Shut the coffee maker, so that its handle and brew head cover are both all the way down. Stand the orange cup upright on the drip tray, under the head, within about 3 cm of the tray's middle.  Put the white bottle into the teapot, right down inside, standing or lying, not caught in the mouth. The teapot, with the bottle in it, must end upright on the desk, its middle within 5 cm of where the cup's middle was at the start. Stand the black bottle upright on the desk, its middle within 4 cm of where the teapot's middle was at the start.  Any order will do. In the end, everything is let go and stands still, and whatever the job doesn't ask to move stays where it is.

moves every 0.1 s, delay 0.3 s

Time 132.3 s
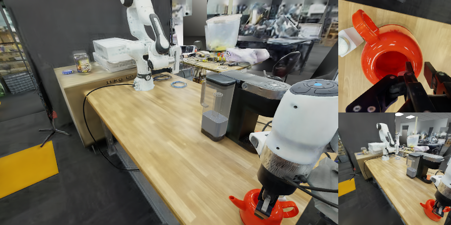C531 R559616312500600501435501424019e629462294

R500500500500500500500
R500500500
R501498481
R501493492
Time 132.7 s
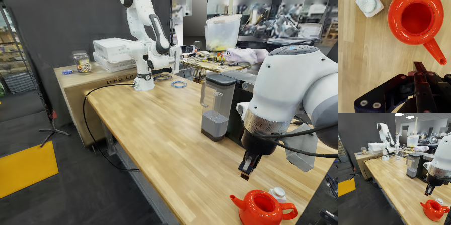C531 R554607332499600503433501426000e633461296

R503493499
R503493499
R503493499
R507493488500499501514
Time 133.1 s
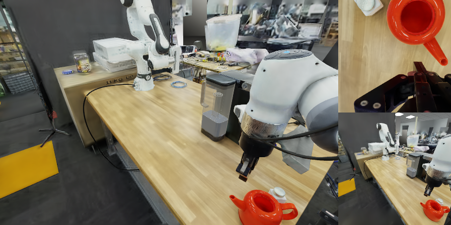C531 R554608330499600503434502425000e631462297

R511493477499498500513
R517496459498497500532
R522499445498495500524
R522504445498496500532
R520508450498497500526
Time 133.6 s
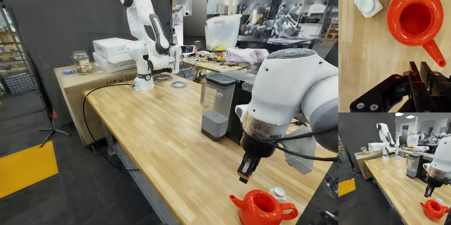C531 R555608327499600502434501425013e633461296

R515506468498499500517
R509503482499500501509
R505499492
R503497495
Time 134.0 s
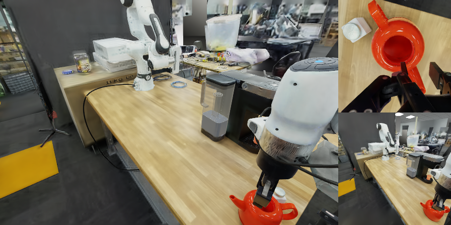C531 R559610313500600501438501421042e635460292

R503497495
R503497495
R502497495
R502497496
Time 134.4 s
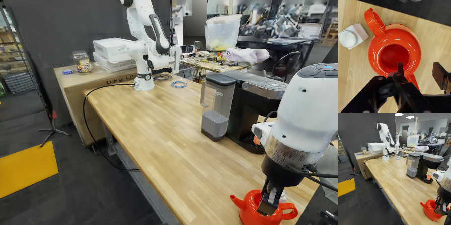C531 R561611311500600501439501421047e635460292

R501498497
hold
hold
hold
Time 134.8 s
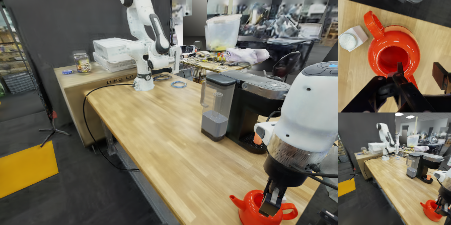C531 R561610310499600501438500422047e636459291

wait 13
R498512501499498499500
R497522501499496499500
R497531501499496499500
R496537502499497499500
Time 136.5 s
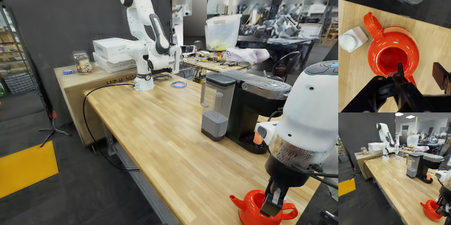C531 R561610310499600500438500422047e636459291

R496534502
R496530503
R496520504
R496511504
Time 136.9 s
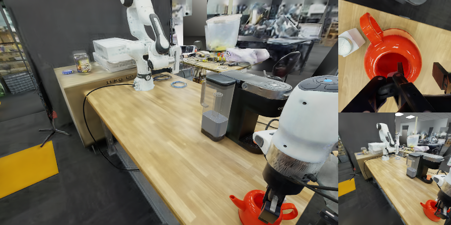C531 R562617310500600500439500421047e631462293

R496504504
R497501505
R498500504
R499500504
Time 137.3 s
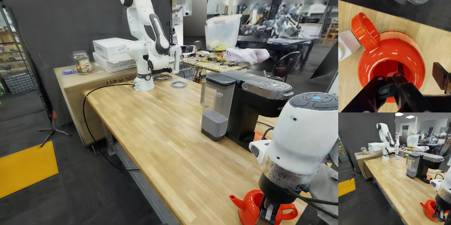C531 R561624309500600499439499421047e625465295

R499501504501498500460
R500502503501499499460
R500502502501499499460
R500502501501499499466
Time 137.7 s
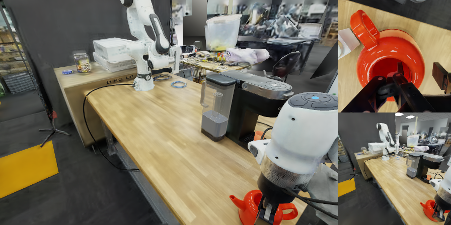C531 R561624310500600499440499420045e624465295

R500501500500500499473
R501501500500500500473
R498486499500501500473
R496471497
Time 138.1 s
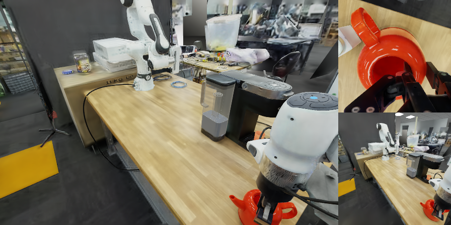C531 R561624310500600500441500419027e624465295

R492455502
R489439507
R486444530
R485454552
R486474574
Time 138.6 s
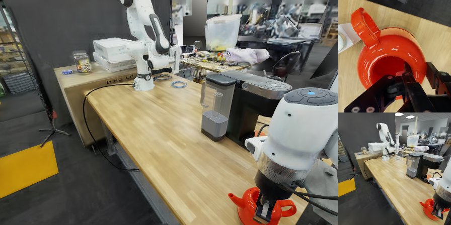C531 R559620311501600500441501419027e626464295

R486491586
R484502589
R480509587
R476512585
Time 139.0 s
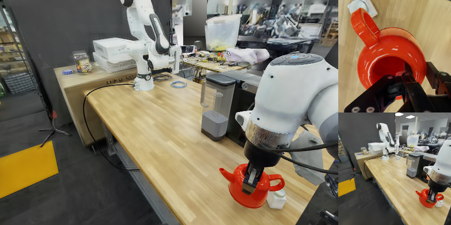C531 R554609326500600502441501420027e631462296

R473512583497499500490
R473514577497499500490
R473516572497500500490e477537544
R478520552497500501490e481533538
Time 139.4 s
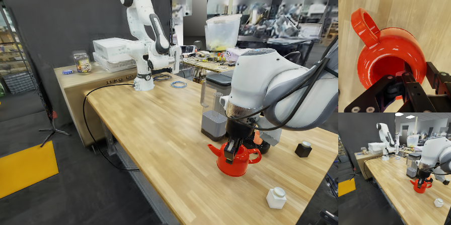C531 R551612354501600503440502420027e624468306

R481523534497500501490
R486519516497499501490
R488513503497499501490
R489506498
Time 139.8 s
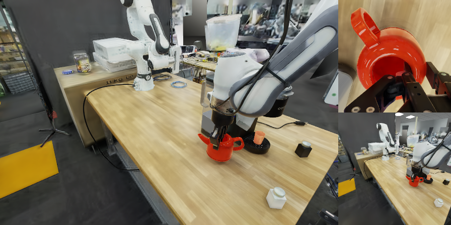C531 R547618375501600502440503420027e617477317

R491502497
R493501496
R495501496
R495501496
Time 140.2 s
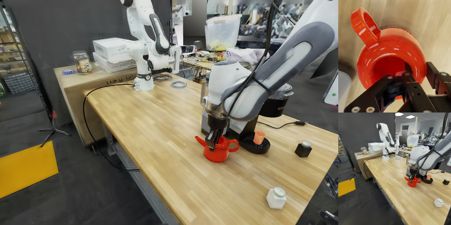C531 R545624379502600501440502420027e614483321

R495501496
R495501496498499501518
R495500496498499501518
R496500496498500501518
R498499497498500501512
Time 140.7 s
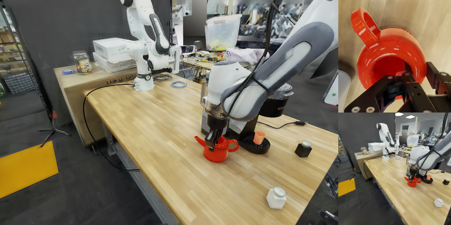C531 R545624379502600501440502420027e614483321

R500498499
R501497500
R502497500
R501498498
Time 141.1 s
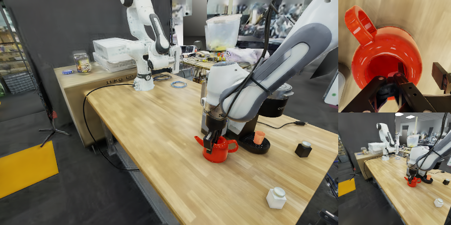C531 R543625378501600500441501419045e614483322

R501498497
R501498498
R501498498
R501498499
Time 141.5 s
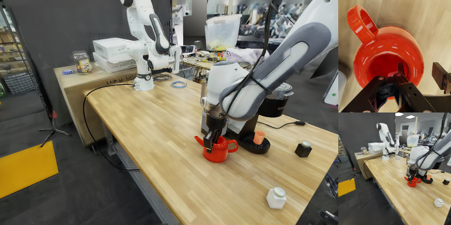C531 R544624378500600500441500419045e614484323

R501498499
R501498499
R501498499
R501498499
R501498499
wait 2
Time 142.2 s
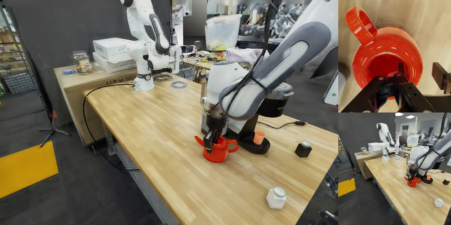C531 R544624378500600499441500420045e614483323

hold
hold
hold
hold
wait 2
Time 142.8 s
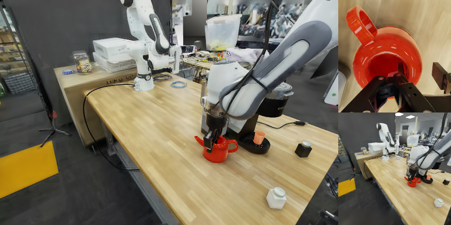C531 R544624378500600499441500420045e614483322

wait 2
R500486501
R500471501
R502450500
R505434498501501500500
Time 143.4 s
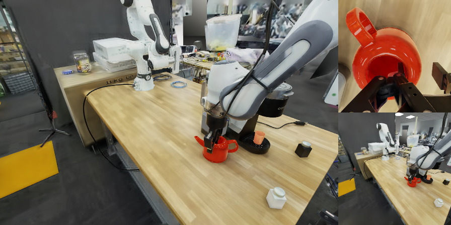C531 R544623377501600499441500419045e615482322

R520431489500504499500
R536434480500508499500
R558455468500514499500
R573473460500518499500
